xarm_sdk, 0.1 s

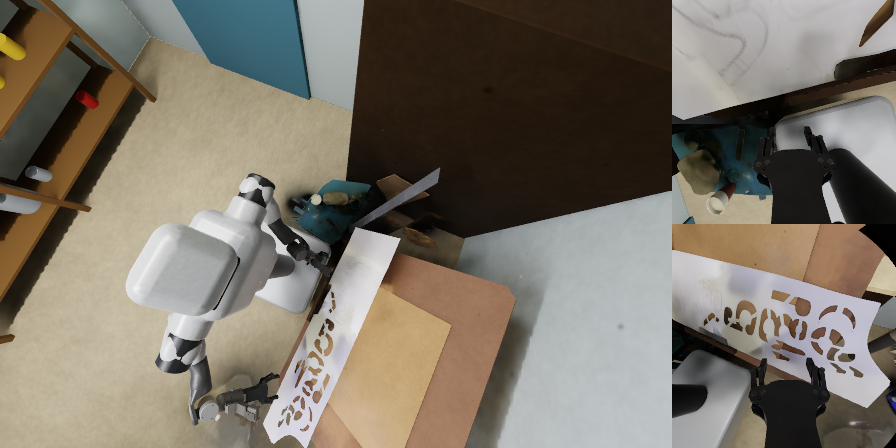R 248 -434 351, 74 30 -60, 36 -93 -2, 72. L 220 118 157, 45 2 -89, -26 -95 -15, 53. Camera 295 114 1492, -7 16 -99, 92 38 0
right.set_servo_cartesian([247.9, -434.1, 351.1, -177.7, -53.2, 19.4])
right.set_gripper_position(850)
left.set_servo_cartesian([219.8, 117.9, 157.3, -170.4, -24.9, -19.4])
left.set_gripper_position(617)

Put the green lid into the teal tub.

left.set_servo_cartesian([202.8, 152.8, 142.6, -175.2, -22.3, 2.6])
left.set_gripper_position(629)
